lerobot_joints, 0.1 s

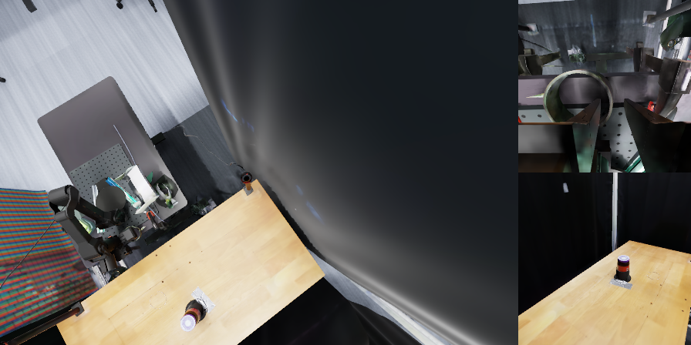R joints -13 65 28 -59 2 -13, 109 -31 28, -11 -1 -99, 1 -100 1, 28. Camera 369 606 1264, -15 9 -98, 53 85 0
{"j1.pos": -13.3, "j2.pos": 65.5, "j3.pos": 27.9, "j4.pos": -58.7, "j5.pos": 1.7, "j6.pos": -13.5, "grip.pos": 32}

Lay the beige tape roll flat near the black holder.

{"j1.pos": -14.0, "j2.pos": 67.4, "j3.pos": 24.6, "j4.pos": -53.6, "j5.pos": 1.8, "j6.pos": -14.2, "grip.pos": 33}
